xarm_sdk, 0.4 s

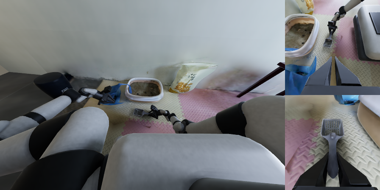R 490 -17 24, 16 83 -54, 98 -19 0, 22. L 440 270 283, 6 -73 -68, -100 -7 -1, 9. Base. Camera 64 59 753, 69 -1 -72, 0 -100 1
right.set_servo_cartesian([489.8, -17.2, 23.6, 180.0, -57.5, 79.1])
right.set_gripper_position(203)
left.set_servo_cartesian([440.1, 270.0, 282.5, -179.4, -47.0, -86.1])
left.set_gripper_position(82)
base.move(0.0, 0.0, 0.0)

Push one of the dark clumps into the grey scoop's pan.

right.set_servo_cartesian([490.8, -17.5, 24.8, 180.2, -57.9, 78.5])
right.set_gripper_position(0)
left.set_servo_cartesian([440.1, 269.5, 282.6, -179.4, -47.0, -86.1])
left.set_gripper_position(76)
base.move(0.0, 0.1, 0.0)
